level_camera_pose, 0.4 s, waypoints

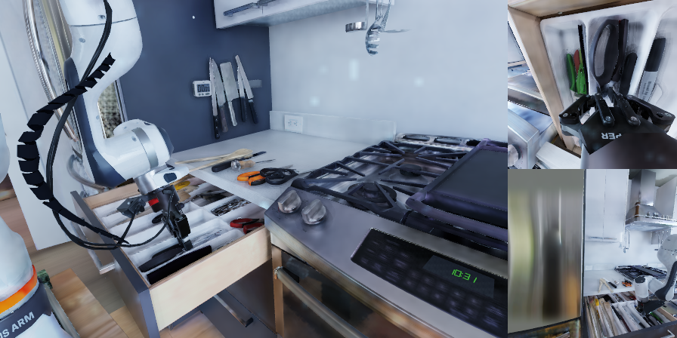R -210 430 633, 33 93 -17, -59 35 73, 24. Camera 318, -2 34 94, 100 6 0
R448607408533593483441535573024

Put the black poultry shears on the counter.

R446588411533593482441534573000
